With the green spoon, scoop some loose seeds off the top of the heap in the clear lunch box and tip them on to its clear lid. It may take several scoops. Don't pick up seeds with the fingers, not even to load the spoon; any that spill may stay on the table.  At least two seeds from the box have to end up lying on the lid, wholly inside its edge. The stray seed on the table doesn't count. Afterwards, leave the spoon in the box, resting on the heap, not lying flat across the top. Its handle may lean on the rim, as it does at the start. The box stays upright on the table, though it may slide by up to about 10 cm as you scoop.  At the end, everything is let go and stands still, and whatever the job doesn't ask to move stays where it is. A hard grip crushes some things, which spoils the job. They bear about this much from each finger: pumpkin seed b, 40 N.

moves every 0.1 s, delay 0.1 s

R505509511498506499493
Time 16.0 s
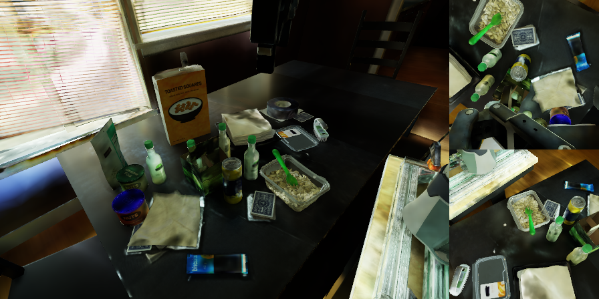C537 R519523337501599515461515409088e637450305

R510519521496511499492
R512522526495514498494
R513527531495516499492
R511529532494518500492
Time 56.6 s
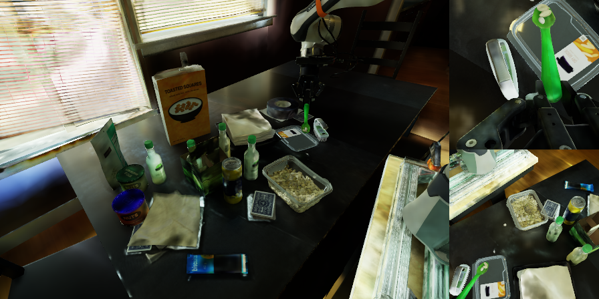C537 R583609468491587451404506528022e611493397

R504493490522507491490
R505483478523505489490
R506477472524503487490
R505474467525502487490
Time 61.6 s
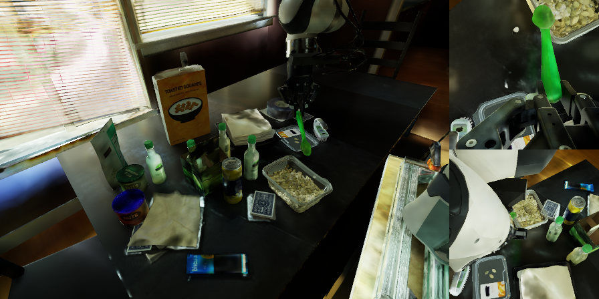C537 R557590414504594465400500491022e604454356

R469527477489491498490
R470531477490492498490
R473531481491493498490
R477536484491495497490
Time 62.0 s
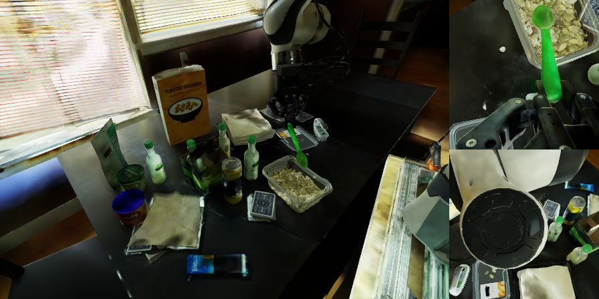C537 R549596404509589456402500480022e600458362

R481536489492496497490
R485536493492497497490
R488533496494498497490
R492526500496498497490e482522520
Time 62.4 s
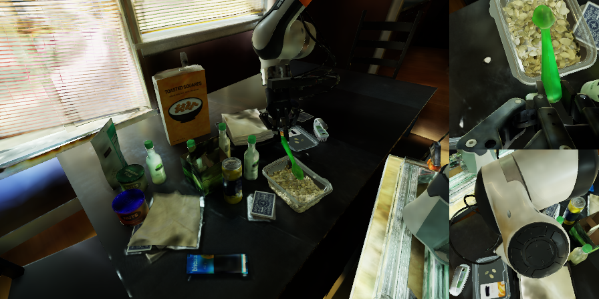C537 R544603398511585449403498476022e595463369

R495523503497499497490e484520518
R498521505497499496490
R499520506497500496490
R500520507497500497490
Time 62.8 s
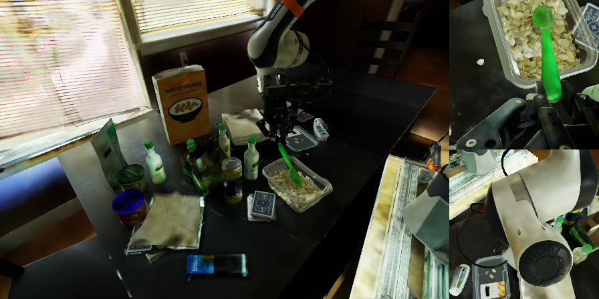C537 R542608397513583445403498475022e593467373

R500521507497500497490
R501521506497500497490
R501520506498500497490
R501518506498500497490
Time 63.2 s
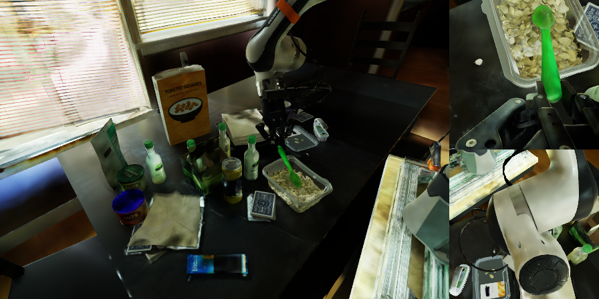C537 R542611397513580442403498475022e592470376

R501515506499500497490
R501513506500500497490
R501511506501499497490
R501510506501499497490
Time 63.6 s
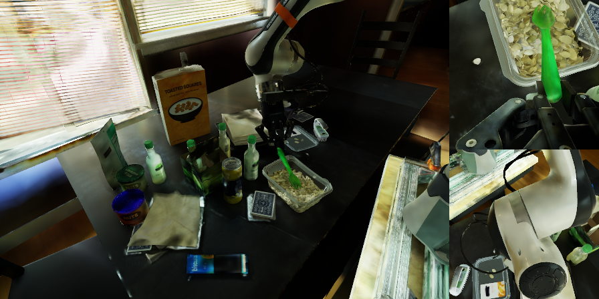C537 R542613397513579441403497475022e591472378

R502510505501499497490
R502510505501500497490
R502509505501500497490
R502507504
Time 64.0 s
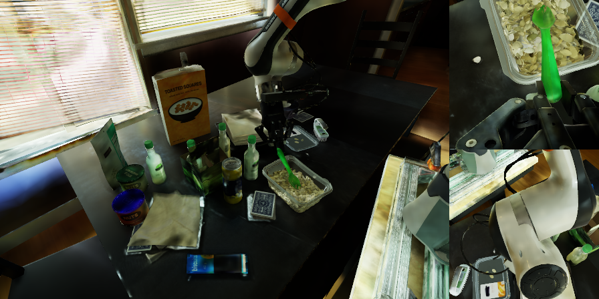C537 R542614397514579441403498475022e591473378

R501504503
R501502502
hold
hold
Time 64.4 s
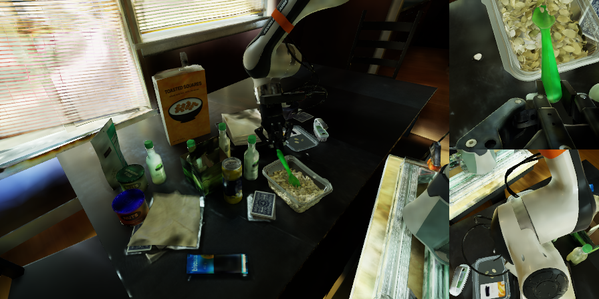C537 R542615398515579441403499474022e589474379

hold
hold
hold
R501500500500500500525
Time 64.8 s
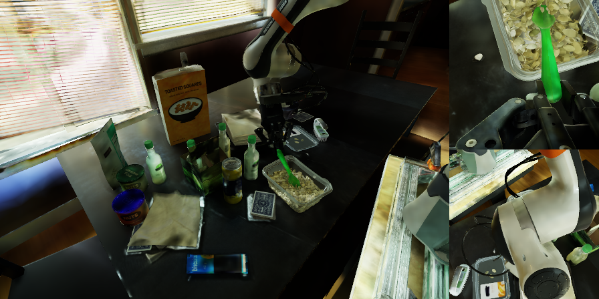C537 R542615398516579441403500475022e589474379

R501500500500500500525
R501500500500500500525
R500500500500500500517
R500499499500500500508
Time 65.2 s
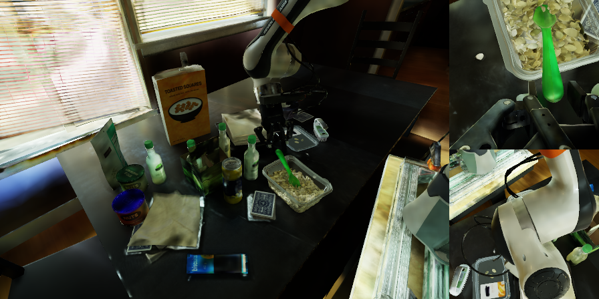C537 R542615398516579441403501475043e589474379

R500499499
R500499499
R500499499
R500499499
R500499499
R500499499
R500499499
R498491506500500500505
R496483512500500500505
R495466517500500500517
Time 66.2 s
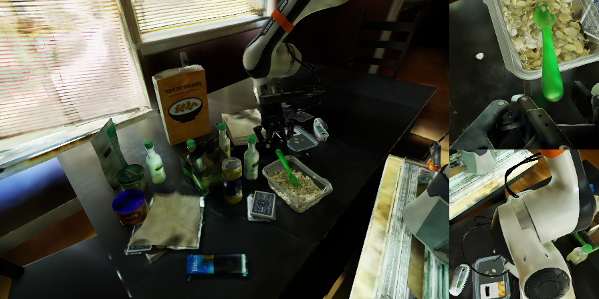C537 R542615399516579441403501475050e589474378

R495451519500500500513
R497439517500500500526
R498433514500500501517
R499450508500501501515
